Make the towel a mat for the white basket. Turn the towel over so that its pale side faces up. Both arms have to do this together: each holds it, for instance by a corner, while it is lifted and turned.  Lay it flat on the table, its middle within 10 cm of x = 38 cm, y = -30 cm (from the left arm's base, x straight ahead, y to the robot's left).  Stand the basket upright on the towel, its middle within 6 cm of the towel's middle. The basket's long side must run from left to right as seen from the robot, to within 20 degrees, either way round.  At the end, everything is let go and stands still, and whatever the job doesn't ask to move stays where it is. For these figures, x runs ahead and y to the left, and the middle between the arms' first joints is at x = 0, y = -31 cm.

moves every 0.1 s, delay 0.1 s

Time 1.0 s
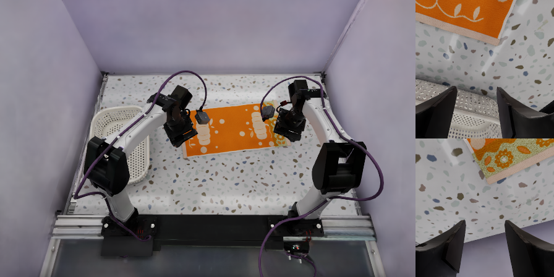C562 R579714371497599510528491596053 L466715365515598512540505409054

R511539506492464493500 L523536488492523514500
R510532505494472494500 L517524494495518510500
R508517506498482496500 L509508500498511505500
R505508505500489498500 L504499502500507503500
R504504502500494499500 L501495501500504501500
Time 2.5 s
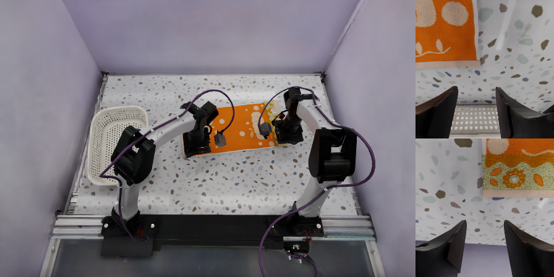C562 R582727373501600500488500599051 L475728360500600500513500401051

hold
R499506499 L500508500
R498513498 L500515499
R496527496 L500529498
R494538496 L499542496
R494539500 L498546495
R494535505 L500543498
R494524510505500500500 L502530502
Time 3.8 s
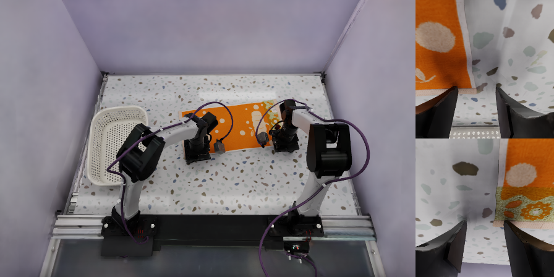C562 R583741371502600499488501599051 L475742359499600499513499401051

R493507502501500501460 L499509497500499500460
R493507501501500501460 L499509497500499500460
R494507498499500501460 L499509495499499499460
R495507490496501502487 L499509495498499499484
R495506489495501502492 L499508497498499499492
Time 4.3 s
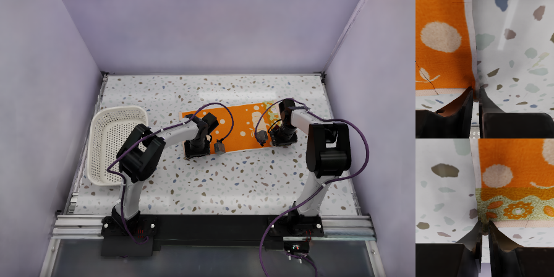C562 R583742375503600505487496599009 L475743360499600501513501401009

R495505489495501502492 L499506497498499499492
R495505489495501502492 L499506497498499499492
R495505489495501502492 L499506497
R495505489495501502492 L499506497
R495505489495501503492 L499506497
R495505489495501503492 L500506496
R495506489495501503492 L500506496
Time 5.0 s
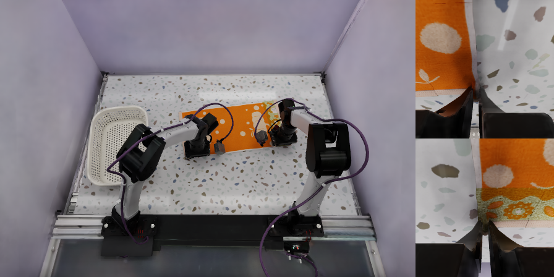C562 R583742375504600505487496599009 L475743360499600501513501401009

R495505489495501503492 L500506497
R495505489495501503492 L499506497
R495505489495501503492 L499506497
R495505489495501503492 L499506497
R495505489495501503492 L499506497
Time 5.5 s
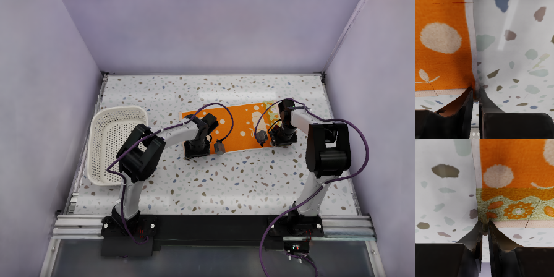C562 R583742375504600505487496599009 L475743360499600501513501401009

R495505490495501503492 L499506497
R495505489495501503492 L499506497
R495505489495501503492 L500506496
R496501490495501503492 L499501497
R496496491495501503492 L499496497
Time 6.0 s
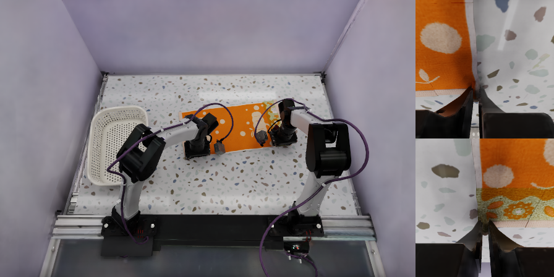C562 R583742375504600505487496599009 L475743360499600501513501401009

R495484492496501503492 L496484498
R494471493497501503492 L495472498500500499492
R486455489501502503492 L487455498503501499492
R478441488507502503492 L480440497507502499492
R469426484515504503492 L469426497513504498492
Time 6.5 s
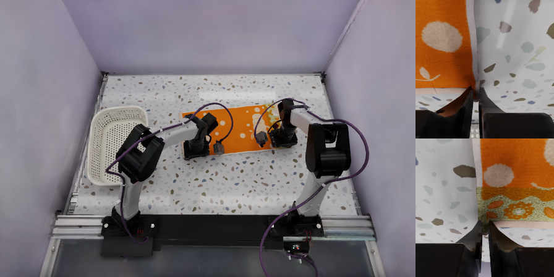C562 R581739370503600498489502599009 L473740358497600500512500401009

R462418479520505503492 L461422497517506498492
R460420471521507504492 L453425494518507500492
R462425468521509503492 L450430493518508503492
R470427471523510503492 L453431494521507505492
R477426474526511501492 L456430494523506505492
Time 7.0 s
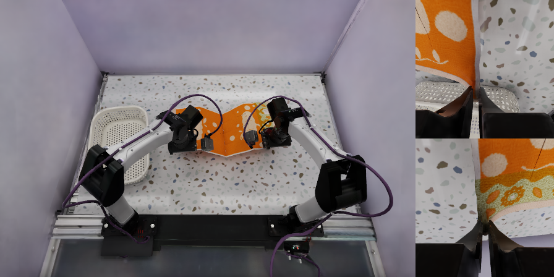C562 R563712359499598520492480598009 L461712356503598522505522402009

R489425482530510501492 L465429496527504505492
R496424489533510500492 L472430497530503505492
R504430498532509501492 L480441498528501505492
R507436503531508501492 L486450499526500505492
R509446508527507501492 L489463501521499504492
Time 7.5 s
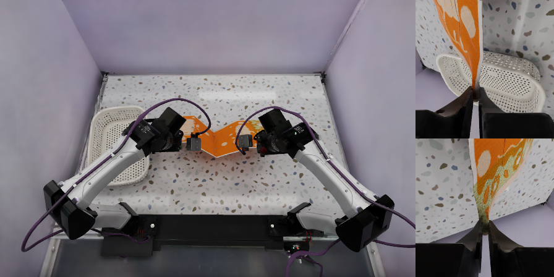C562 R557693351500588547496453588009 L453689354504586551500551414009

R508451510525506501492 L490470503518498503492
R506456511523505502492 L492473504516497502492
R504458512523504503492 L494473504516497500492
R504459512522504504492 L496474504515498499492
R504460511522504504492 L496475504514498498492
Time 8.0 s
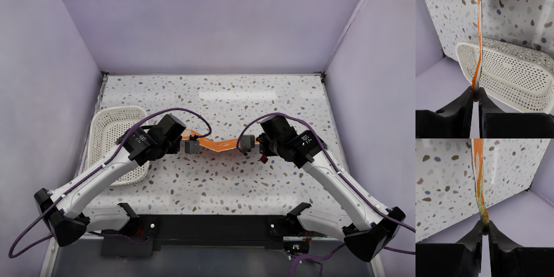C562 R558686351502582557496443582009 L452684354500579562497562421009

R504464511519504504492 L495478503512498498492
R503468510518503504492 L496480503511498498492
R504471510515504504492 L496483503509498498492
R504473510514504504492 L497485503508498498492
R504473510513504504492 L496485503507498497492
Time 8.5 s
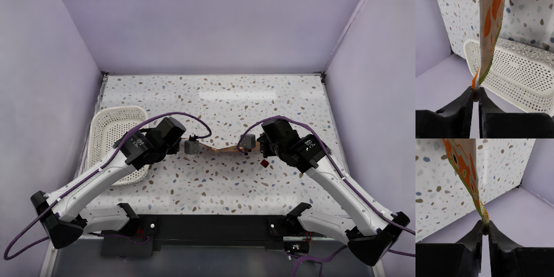C562 R558683351502577563496437577009 L452681354500575567496566425009

R504473509513504504492 L497486503507498497492
R504473509513504504492 L497486503507498497492
R503475508512503504492 L497488502506498498492
R502480506509502503492 L498491502504499498492
R501486505506501502492 L499496501
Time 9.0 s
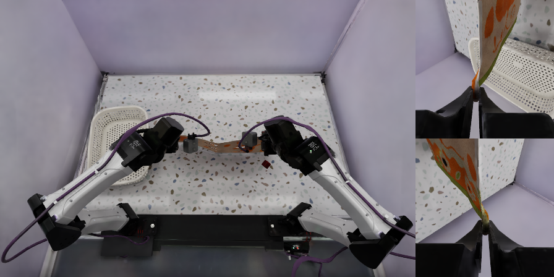C562 R559679352502572569499431572009 L451678354500571570499570429009

R499492504503501501492
R499496502
R499498501
R498501500
R498501500
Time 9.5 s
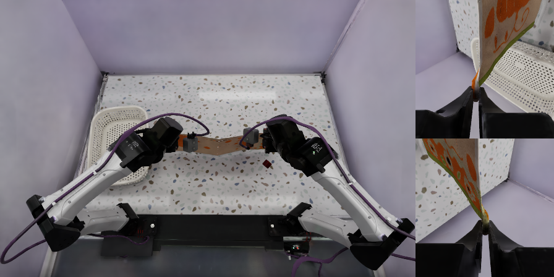C562 R559676354502569573500427569009 L451677355501570571500571430009

R498502500
R498502500
R498502500
R499502500
hold
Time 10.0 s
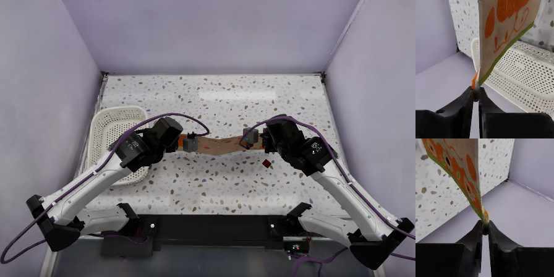C562 R559677354502569572500428569009 L451677355501570571499571430009

hold
hold
hold
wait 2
R499497480493499500492 L501497480494500500492
R500493461488499500492 L501493461488500500492
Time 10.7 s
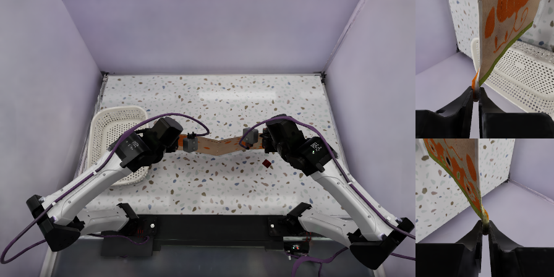C562 R559677353502569572500428569009 L451677355501570571499571430009

R501493439480500500492 L500492440481500500492
R505499425474501499492 L497493428476498500492
R511518449468503496492 L491511455470495502492
R515532479464504494492 L487526484466494505492
R516557518461504493492 L486552523463494505492
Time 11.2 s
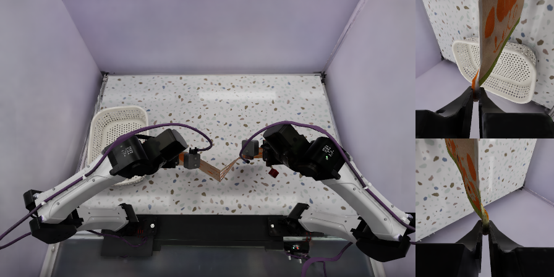C562 R556672338496582558501442582009 L454674338505583555497555417009

R507575542459499496492 L493570545461498503492
R498581559460494499492 L502576561461504500492
R496578568462491501492 L505576570462507498492
R498558572470491501492 L505559576469507497492
R500541575477492502492 L505541580477506496492
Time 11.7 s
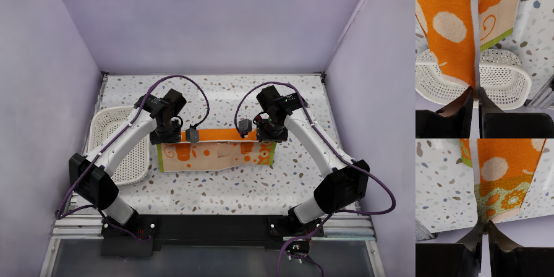C562 R559700360504599511507489599009 L450701360497599510505510401009

R501534571484493502492 L504532577485506496492
R500533564487494502492 L505532569488506496492
R498543552490494503492 L504542557491505496492
R497551544491495503492 L503550549493504497492
R497554532495495503492 L503554539497504497492
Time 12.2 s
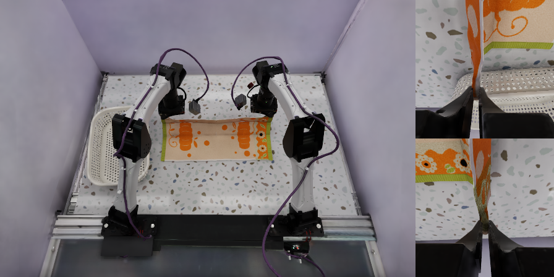C562 R559717396504600502505498600009 L450718395498600500503500400009

R497552529500495502492 L504552535502503497492
R497542520504496502492 L504541527507503497492
R497534520509496502492 L504533525511502497492
R497532512506497502492 L505532519508501497492
R498530503501497502492 L505530515505501497492
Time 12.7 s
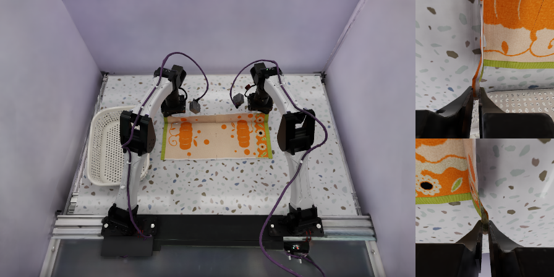C562 R559729410504599513502487599009 L449729405498600506501506400009

R498527493495498502492 L505530513502501498492
R498522486492498502492 L506531501496502498492
R498516488493499502492 L504522494494501498492
R497513488493499502492 L503513493495501498492
R497511489494499501492 L503508493496501498492
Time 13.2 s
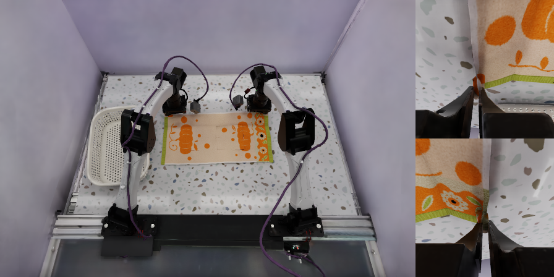C562 R559734411503599513502487599009 L450735410498599511501511401009

R498508490495499501492 L504507494496501498492
R498504491496499501492 L504505495497501498492
R499501494497499501492 L502503497
R499499497
R499498498 L501498499
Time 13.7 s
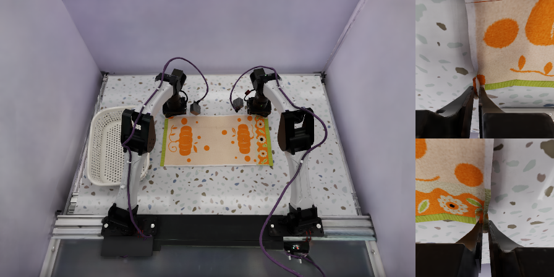C562 R560736408502600508501492600009 L450738409500600508500508400009

R499498500 L500498499
R499498501 L500498499
R500498502 L499498500
R500498502 L499498500
R501497502 L499497501
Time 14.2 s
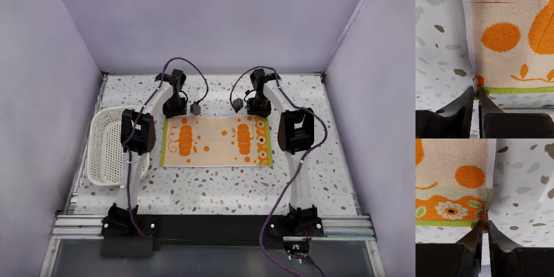C562 R559736407501600507501493600009 L450738409501600507500507400009

R501498502 L499497501
R501498502 L499497501
R501498502 L499497501
R501498502501500499532 L499497501501499501532
R501499501501500499532 L499497501501499501532
R501500501501500499528 L499497501501499501528
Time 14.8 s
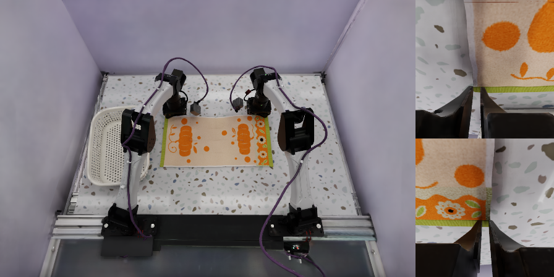C562 R559736408501600508501492600024 L450738409501600507500507400024

L499497501
L499497501
L499497501
L499498501
R501495500 L499492501502498500500
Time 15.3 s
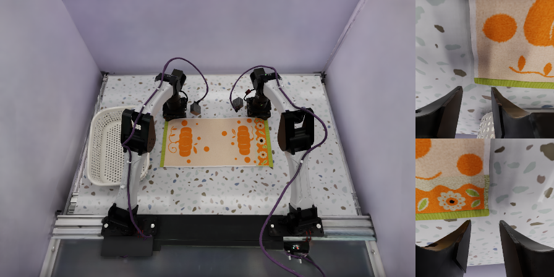C562 R559736408501600509501491600039 L450738409501600507501507400039

R502489499502500500500 L499486501503495499500
R505476494504503500500 L498474499504487497500
R508463490506505501500 L498462498506479495500
R517447479508512502500 L496451492506469493506
R525433473511518503500 L494445489507461492506
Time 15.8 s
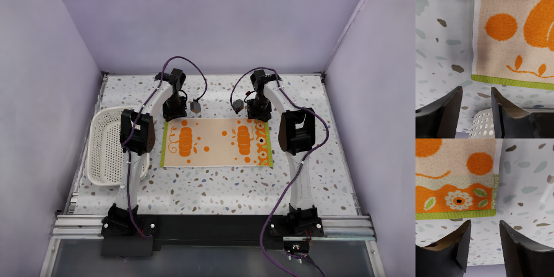C562 R560734404501600507502493600039 L450734407501600509516508402041

R535431461511526504500 L492445483505454492510
R544436454509532504500 L490450478503450491506
R548444449507535504500 L485460473501447493508
R546450446505536504500 L481467469500445495500
R543456444503535504500 L478478462499445500500
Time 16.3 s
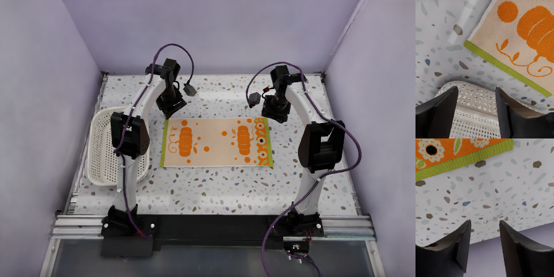C562 R574711388501598518533482593039 L448718399502599515565510425054

R541458442502534504500 L475486457497445504500
R533465451501528503500 L472493456496445508500
R525473459500523503500 L470495457496445510500
R514485472499515502500 L469496460497447511500
R508494481497510501500 L469495461497450511500
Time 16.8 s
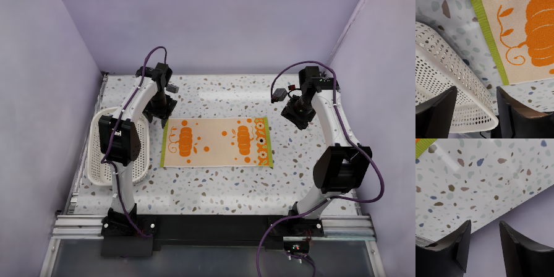C562 R585698374504597522558480579039 L442715384490599506595511470054

R504498486497507501500 L474494470499459509500
R504498490498505501500 L479494477499468508500
R504498492499505501500 L485495486500480506500
R504498493499504500500 L489497492500488505500
R504498493500504500500 L491497494500493504500
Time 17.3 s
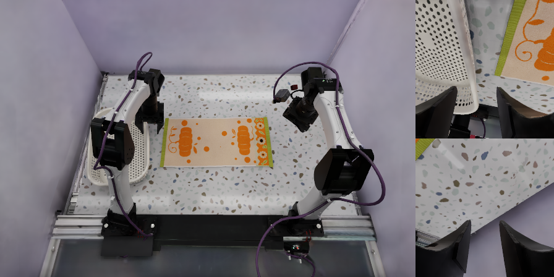C562 R586698371504598520562482577039 L436715374482598497598518509054

R503498494500503500500 L491496496500496503500
R502497495 L490496496500497503500
R501496498 L490496496500498503500
R501497499 L491496496
L493497498
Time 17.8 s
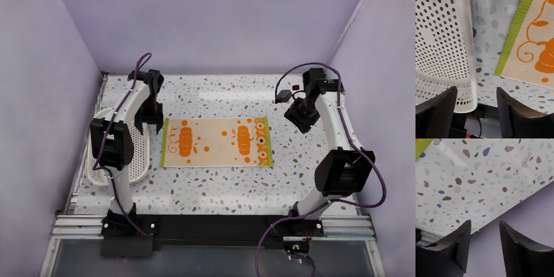C562 R586698370505598519564482575039 L435714374480598497597520513054

L496499499
hold
hold
hold
hold
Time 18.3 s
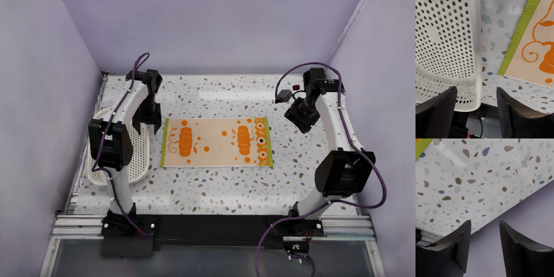C562 R586697370505598520564482574039 L434714373478598497597522514054

hold
L502502496500502500500
L503504490
L503510486500503499500
L504513487502504499500
L503520495504504499500
L502526502504504499500
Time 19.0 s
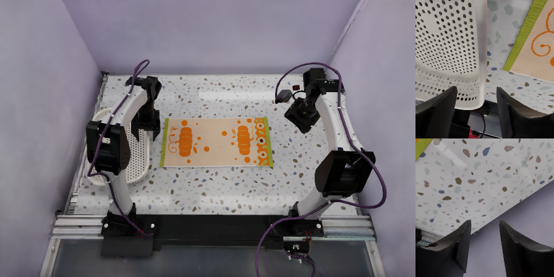C562 R586697370505598519564482574039 L432717366478597493596523513054

L501531508505503498500
L499533511505503498500
L500527511505504499500
L500521513505504499500
L500513513504503499500
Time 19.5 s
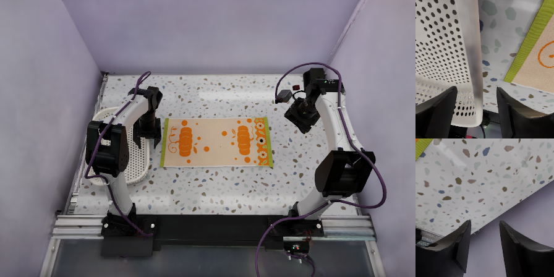C562 R586697370505598519564482574039 L432727364478597494597523512054

L500509511503503499500
L500507508502502499500
L500506506
L500506505500503499460
L500505505500503500460
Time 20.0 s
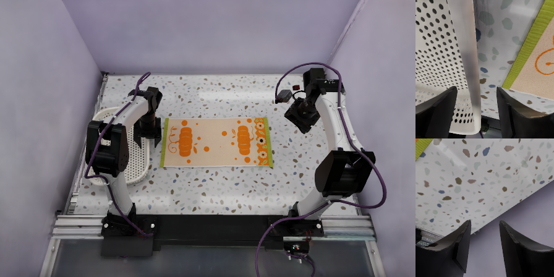C562 R586697370505598519564482574039 L432728366479598497597522513043

L501505504500502500460
L501505503500501500484
L501505502499501500491
L501504502499501500491
L501504501499501500491
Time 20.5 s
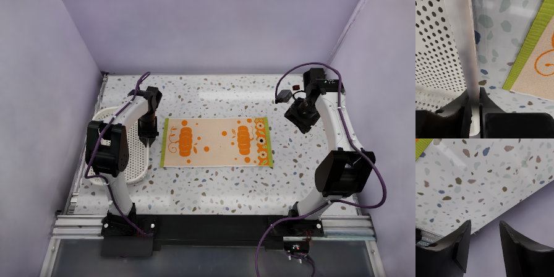C562 R586697370505598519564482574039 L432728367479598498597521511010

L502500502
L503496502
L505488502
L507480501
L507476500
L506473497
L504477495
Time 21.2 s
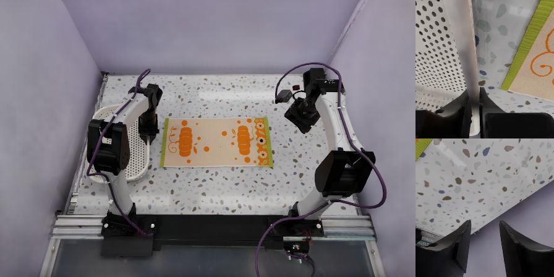C562 R586697370505598519564482574039 L432727369479598498597521511010

L504482493
L504486492
L504486493
L504487494
L504487495
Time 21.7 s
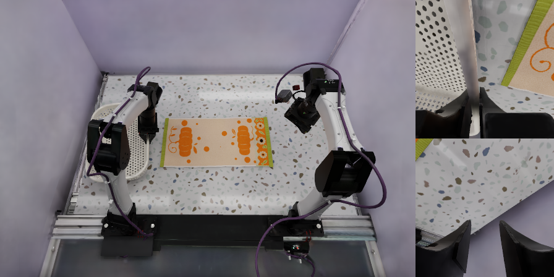C562 R586697370505598520564482574039 L433725368479598497597521511010

L504488496
L502489498
L500492499
L499494499
L500495500
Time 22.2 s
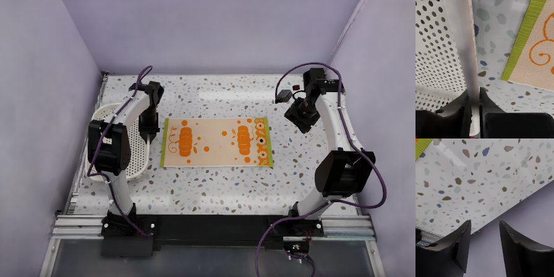C562 R586697370505598520564482574039 L433723367478598495597522509010

L500496501503499500491
L500497501
hold
hold
L499504500
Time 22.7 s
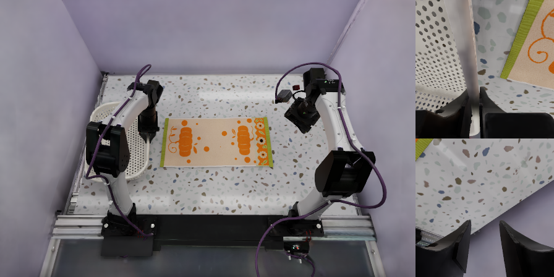C562 R586697370505598520564482574039 L434721367479598498597521511010

L499504500
L499504500
L499504500
L499503500
L499503499
L499502499
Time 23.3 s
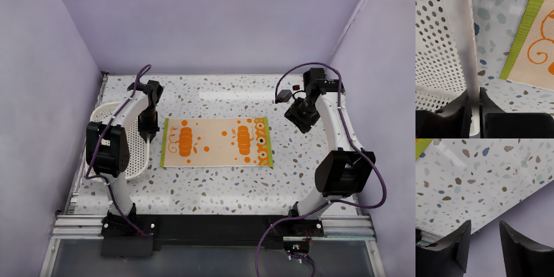C562 R586697370505598520564482574039 L434721368479598498597521511010

hold
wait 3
L505499498499503500491
L511497496499506500491
L526494490499515500491
L539490485500522500491
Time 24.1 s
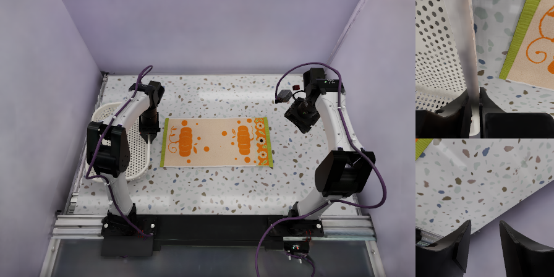C562 R586697370505598520564482574039 L435721367479598498597521509010

L551488480499531500491
L556486477500535500491
L557487478500538500491
L556489478500539501491
L553490481500539501491
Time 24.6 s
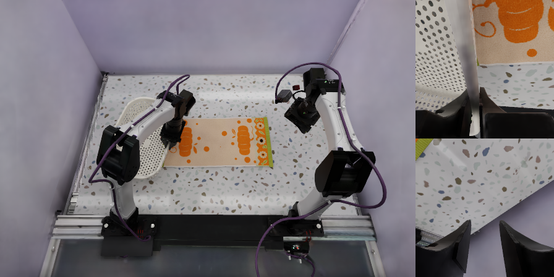C562 R586697370505598520564482574039 L458720359480598506593521470010

L552490486500539500491
L551491492501540500491
L550494496501540500491
L548500497500541502491
L548505499499541502491
